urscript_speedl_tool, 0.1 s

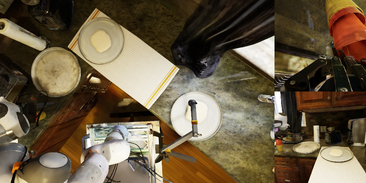R -788 740 -133, -55 82 -17, 7 -16 -98, 4. Camera 900, -7 100 1, 100 7 0

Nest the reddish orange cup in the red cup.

speedl(in_tool([0.021, -0.007, 0.030, 0.03, 0.00, 0.03]), a=5)
rq_move(255)
